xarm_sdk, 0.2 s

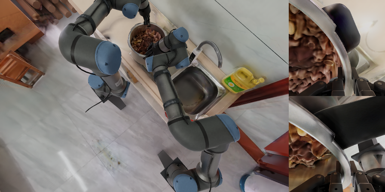R 335 321 929, -42 40 -81, -69 -72 0, 16. L 515 494 927, 17 -16 -97, 69 73 0, 15. Camera 27 -29 1819, 14 17 -97, 76 -65 0
right.set_servo_cartesian([335.2, 321.2, 928.5, -180.0, 35.7, -43.5])
right.set_gripper_position(155)
left.set_servo_cartesian([515.4, 494.1, 927.3, -179.7, 13.5, 136.6])
left.set_gripper_position(147)

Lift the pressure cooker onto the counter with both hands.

right.set_servo_cartesian([330.6, 329.4, 926.5, -180.1, 35.7, -43.1])
right.set_gripper_position(2)
left.set_servo_cartesian([510.4, 503.1, 928.2, -179.8, 13.5, 137.0])
left.set_gripper_position(0)
